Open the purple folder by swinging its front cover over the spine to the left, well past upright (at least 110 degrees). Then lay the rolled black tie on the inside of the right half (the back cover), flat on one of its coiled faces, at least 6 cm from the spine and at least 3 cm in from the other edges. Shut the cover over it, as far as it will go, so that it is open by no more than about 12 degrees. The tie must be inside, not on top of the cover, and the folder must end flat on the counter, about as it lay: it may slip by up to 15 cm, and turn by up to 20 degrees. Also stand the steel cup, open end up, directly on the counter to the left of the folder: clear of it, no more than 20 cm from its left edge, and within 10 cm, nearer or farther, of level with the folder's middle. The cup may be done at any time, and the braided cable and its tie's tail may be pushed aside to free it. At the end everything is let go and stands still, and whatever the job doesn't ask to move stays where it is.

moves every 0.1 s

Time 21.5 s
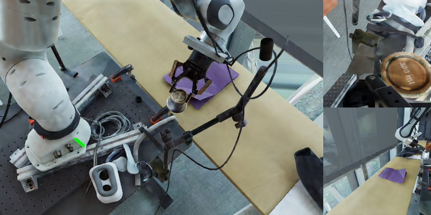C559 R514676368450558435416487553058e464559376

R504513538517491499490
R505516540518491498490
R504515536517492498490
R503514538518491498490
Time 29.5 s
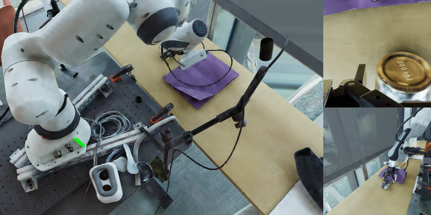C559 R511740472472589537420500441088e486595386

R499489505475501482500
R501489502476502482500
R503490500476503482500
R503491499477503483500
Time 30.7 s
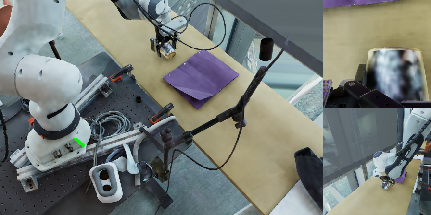C559 R507739471518594470420497440088e442597421

R509502513477502480500
R509500514484501484500
R509499515491501488500
R508497513496501492500
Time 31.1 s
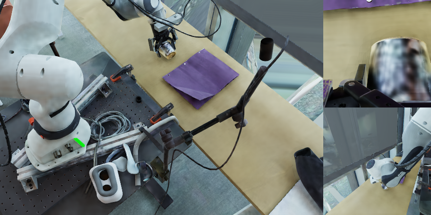C559 R508741472528586457420497440088e436607425

R508493510498502494500
R506491509498502495500
R504490509498502496500
R501492509499501496500
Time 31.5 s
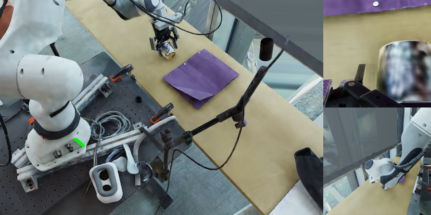C559 R510739474530584456419498441088e436609425

R499496507
R499500503
hold
R500501498
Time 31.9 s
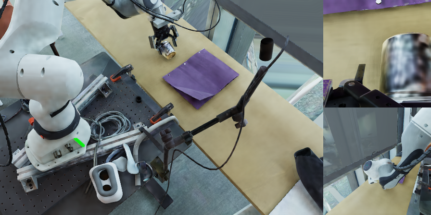C559 R509739475532584455419500442088e435609426

R501500498
hold
hold
hold
hold
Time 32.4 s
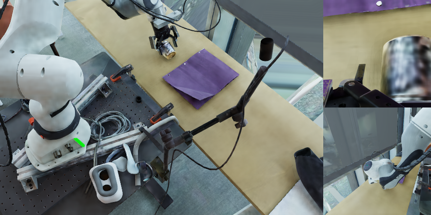C559 R510739475532583455419500442088e435610426

R499499500500500501460
R499499500500500501460
R499499500500500501460
R499499500500500501460
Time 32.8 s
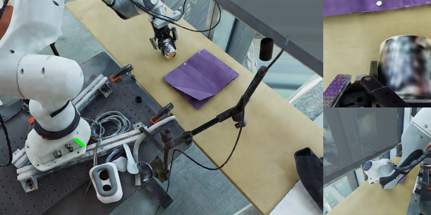C559 R510739475533583455419500442065e435610426

R499499500500500501460
R499499500500500501460
R499499500500500501460
hold
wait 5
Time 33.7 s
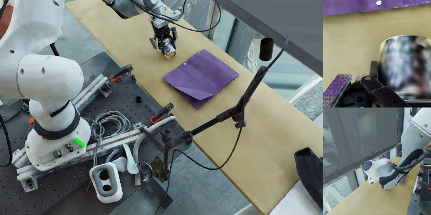C559 R510739475532583455419500442065e435609426

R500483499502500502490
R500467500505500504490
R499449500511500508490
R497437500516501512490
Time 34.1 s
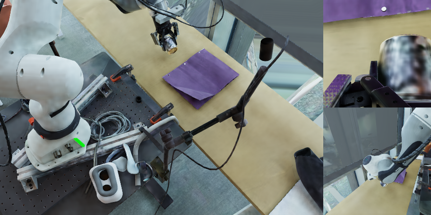C559 R511733476531585457419500441065e436604425

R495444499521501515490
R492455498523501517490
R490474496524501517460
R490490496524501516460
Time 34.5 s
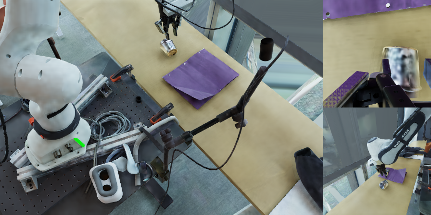C559 R512715478515596478419499442036e443584415

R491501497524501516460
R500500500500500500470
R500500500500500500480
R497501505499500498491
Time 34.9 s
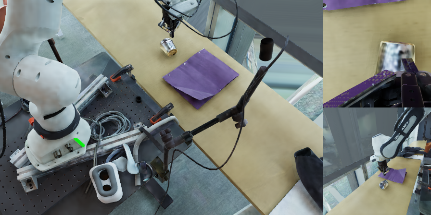C559 R512714478507599486420497440000e448579411

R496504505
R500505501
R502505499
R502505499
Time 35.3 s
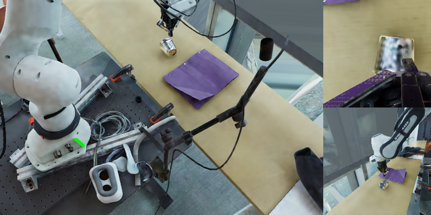C559 R511714479507599486420497440000e447579411

R501511502495504495540
R500518504489505491540
R499524507484505487540
R499529511482504484540
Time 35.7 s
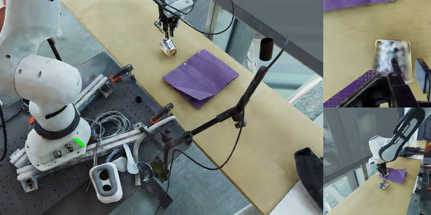C559 R509715478510597479418496443023e445582413

R502533512481504483540
R506534511482504483540
R511536508484503485540
R514536505486502486536
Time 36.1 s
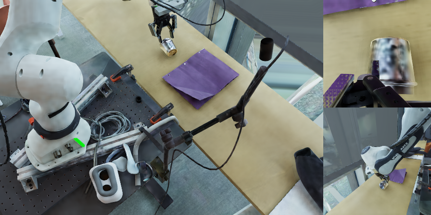C559 R506725480521589461415497447067e439597422

R516535502489502489527
R516532501492501491517
R514527501494501492507
R511519501496500494500
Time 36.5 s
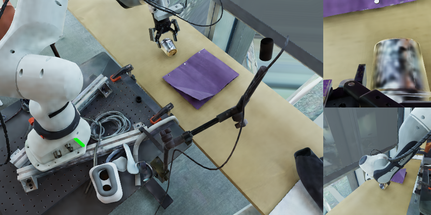C559 R509733479526585454414498448088e439608425

R510515501497500495500
R509513501498500495500
R508512500498501495500
R508513499497501496500
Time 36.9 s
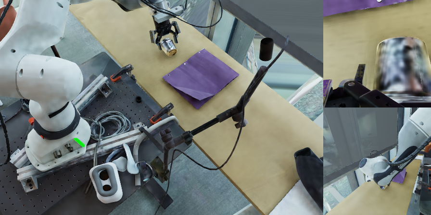C559 R510736479527584453414499449088e439612425

R507514499497501496500
R508514499497500496500
R507513500498500496500
R506510500498500496500
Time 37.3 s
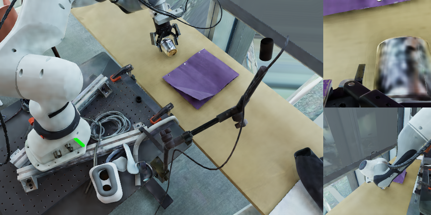C559 R510739478527583451414498449088e440615426

R506507501499500496500
R505505501499500497500
R505504501499500497500
R505504501499500497500
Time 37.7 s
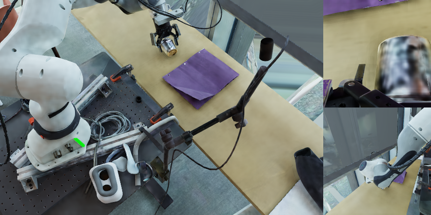C559 R511739478528582451414499449088e440616426

R504504500499500497500
R503504500
R502503500
hold
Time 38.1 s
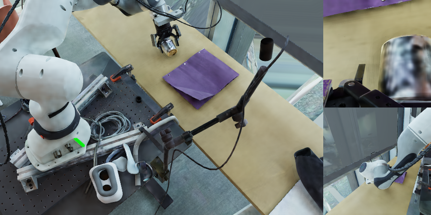C559 R512740478530581450414501449088e440618426

hold
R499498500
R499498500
hold
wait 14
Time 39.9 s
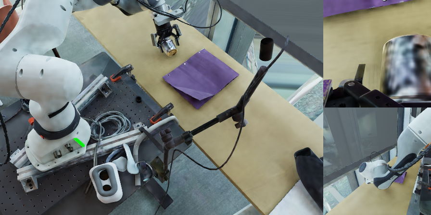C559 R512740479530581451414501449088e440618426

hold
hold
R499500499500500500460
R499500499500500500460
R499500500500500500460
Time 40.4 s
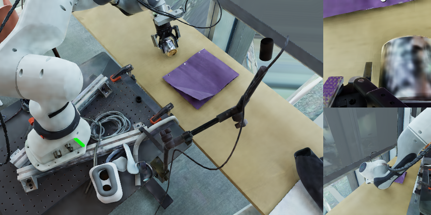C559 R512740478530581450414501449070e440618426

R500500500500500500460
R500501501500500500460
R500501500500500500460
R500501501500500500460
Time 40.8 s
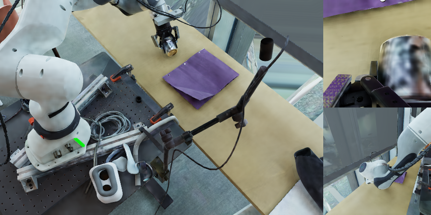C559 R511740478530581450414501449065e440617426

R500501501
R500501501
R500501501
R500501501
R500501501
R500501501
R500501501
R500500501
R500485501503500502490
R500469501505499504490
R500455501511498508490
R499446501517497512490
R495451498520497515490
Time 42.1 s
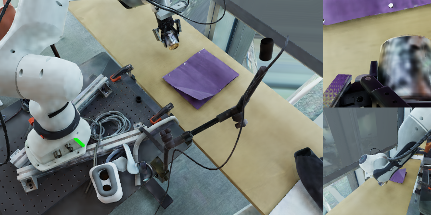C559 R513729481528586458415502448065e440606424

R492460495522497518490
R490475493523497519490
R490487493524496518490
R491495494524496517490
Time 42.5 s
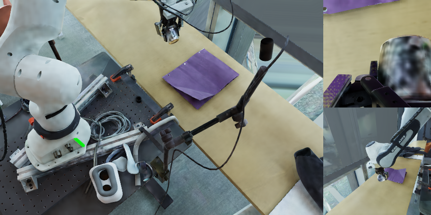C559 R512722481513597478416499446065e447590417

R492498495524496516490
R494498497524497516490
R497496498524497515490
R500495499524497515490
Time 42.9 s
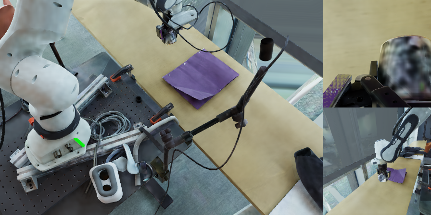C559 R510724481498600496417496444065e455584410

R502494498524498514490
R503495498524498513490
R503495498524499513490
R504496498524499512490
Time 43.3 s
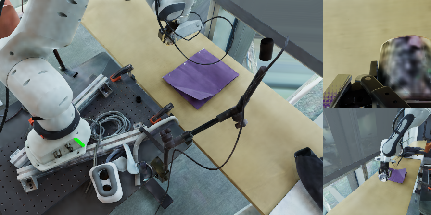C559 R508723482481596518419495441065e468582400

R505497498523500512490
R507501498523500512490
R507506499523500512490
R506515500523500513490
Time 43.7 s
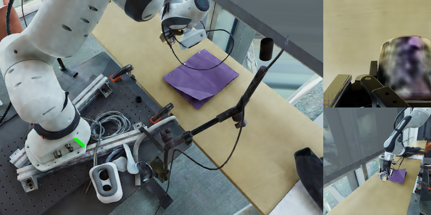C559 R508721482466585540421497439065e481585387

R505523500523500514490
R506530502518501511490
R509533504514502507490
R510533506510502504490
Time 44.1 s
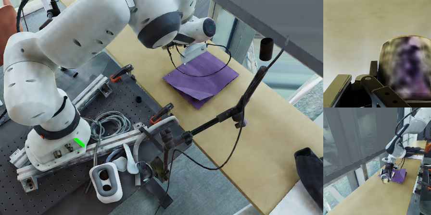C559 R507728480456574552422497438065e490595379

R508528508508501503490
R508521507506501502490
R509517506505502501490
R510515503504502501490
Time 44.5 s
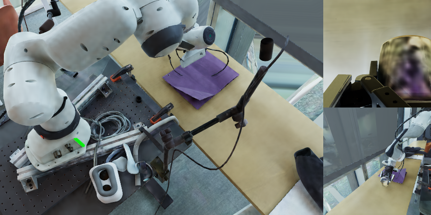C559 R506734482455571554422497438065e492602379

R510515501503502500490
R510515500503502500490
R510516499503501500490
R510517499
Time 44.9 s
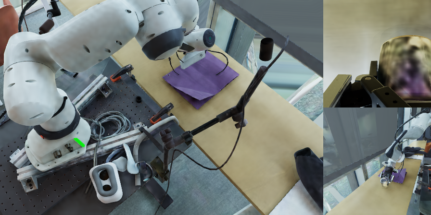C559 R506736482454570555422498438065e493604380

R509515499
R509512498
R509510498
R509508498
